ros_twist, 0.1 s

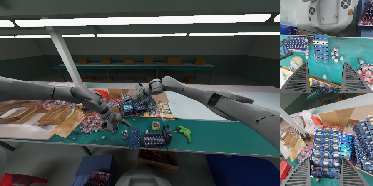R 610 131 272, 40 62 -68, 44 -78 -45, 92. L 429 159 158, 15 -35 -93, 5 94 -34, 106. Base. Camera 48 24 726, 84 0 -54, 0 -100 -1

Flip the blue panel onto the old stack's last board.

right_twist: {linear: {x: -0.112, y: -0.113, z: 0.035}, angular: {x: 1.13, y: 0.37, z: -0.24}}
right_gripper: {position: 0.085}
left_twist: {linear: {x: 0.000, y: 0.000, z: 0.000}, angular: {x: 0.00, y: 0.00, z: 0.00}}
left_gripper: {position: 0.108}
cmd_vel: {linear: {x: 0.000, y: 0.000}, angular: {z: 0.00}}
